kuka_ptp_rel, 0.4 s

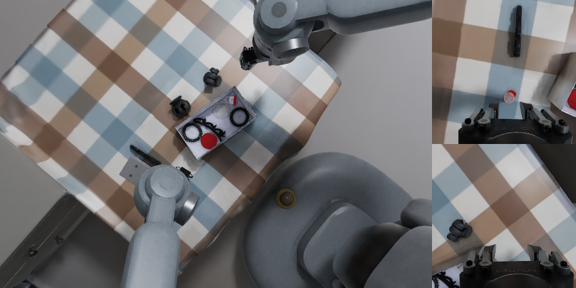R joints -9 52 -51 81 146 -6 68, 452 -188 108, 2 -2 -100, -61 -79 0, 52. L joints 5 -56 66 -79 -138 22 -58, 411 155 57, 0 0 -100, 17 -99 0, 34. Camera 373 57 952, 4 -4 -100, -76 -65 0

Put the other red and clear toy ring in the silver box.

R: PTP_REL {A1 -1.56, A2 -2.59, A3 3.47, A4 -1.23, A5 0.22, A6 -5.12, A7 -0.33}
R: GRIP(52.5)
L: PTP_REL {A1 0.00, A2 -0.08, A3 0.00, A4 0.12, A5 -0.01, A6 -0.04, A7 0.03}
L: GRIP(33.9)
